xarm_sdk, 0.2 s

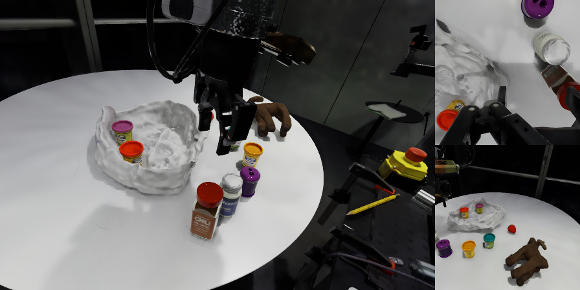R 454 228 158, 1 2 -100, -92 39 -1, 66. Camera 278 477 366, 45 -68 -58, -77 -63 14
arm.set_servo_cartesian([453.6, 227.7, 157.6, -179.7, 1.3, -112.7])
arm.set_gripper_position(668)

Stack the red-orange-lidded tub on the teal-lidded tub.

arm.set_servo_cartesian([494.0, 236.1, 151.8, -180.2, -0.4, -108.9])
arm.set_gripper_position(666)
